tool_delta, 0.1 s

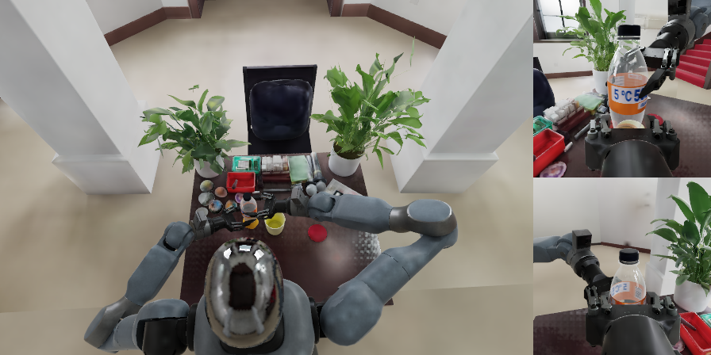R -95 1009 527, -92 34 19, 20 0 98, 63. L -83 1074 527, 83 34 44, 47 0 -88, 62. Camera 1299, -1 84 55, 100 2 0

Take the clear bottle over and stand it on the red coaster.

R500500500500500500477 L499500500500500500535
